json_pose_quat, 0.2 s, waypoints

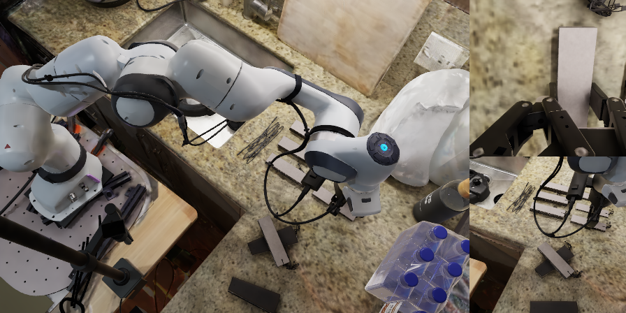R 673 347 165, -1 -2 -100, 2 100 -3, 34. Camera 627 -63 1157, -24 33 -91, 81 59 0
{"arm": {"position": [0.673, 0.347, 0.165], "rotation": [0.007, -0.009, -1.000, 0.013], "gripper": 0.034}}

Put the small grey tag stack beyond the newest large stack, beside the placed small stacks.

{"arm": {"position": [0.676, 0.351, 0.163], "rotation": [0.001, 0.000, -1.000, 0.001], "gripper": 0.000}}
